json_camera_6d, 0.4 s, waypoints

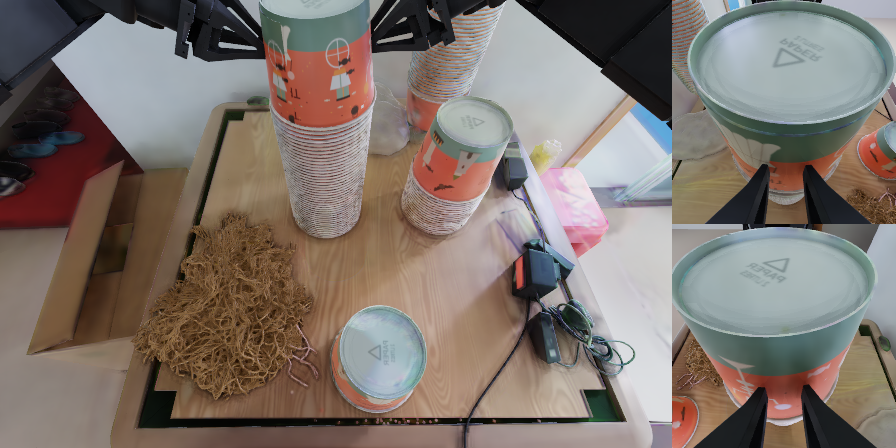R 50 -250 402, -86 30 42, -4 -85 52, 25. L -101 -238 396, 87 20 46, 8 85 -52, 25. Base. Camera 609, 0 -52 -85
{"right": {"position": [0.050, -0.250, 0.402], "rotation": [-0.516, -0.430, -0.741, -0.042, -0.851, 0.523], "gripper": 0.025}, "left": {"position": [-0.101, -0.238, 0.396], "rotation": [0.496, -0.487, -0.719, 0.076, 0.849, -0.523], "gripper": 0.025}, "base": [0.000, 0.000, 0.000]}

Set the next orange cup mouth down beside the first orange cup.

{"right": {"position": [0.050, -0.256, 0.387], "rotation": [-0.520, -0.438, -0.733, -0.044, -0.844, 0.535], "gripper": 0.025}, "left": {"position": [-0.100, -0.246, 0.382], "rotation": [0.499, -0.494, -0.712, 0.075, 0.843, -0.532], "gripper": 0.025}, "base": [0.000, 0.000, -0.001]}
